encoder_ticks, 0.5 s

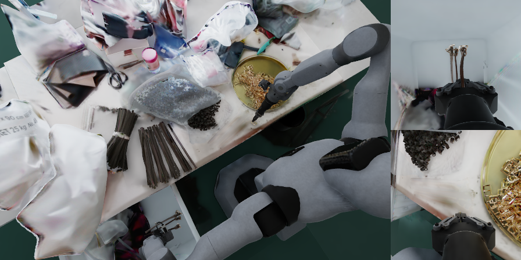R joints -122 -68 44 109 147 -21 -18, 323 -94 21, -16 44 -88, 30 -83 -47, 2. L joints 68 1 45 -76 2 -16 5, 50 652 -178, -1 -1 -100, -100 5 1, 8. Camera 192 348 1218, 20 -12 -97, -51 -86 0
661,1280,2550,3292,3720,1809,1848,2,2826,2060,2559,1189,2074,1870,2106,8

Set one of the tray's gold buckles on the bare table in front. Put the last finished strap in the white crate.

660,1280,2551,3292,3720,1808,1850,0,2822,1779,2452,1509,2192,1815,2146,0
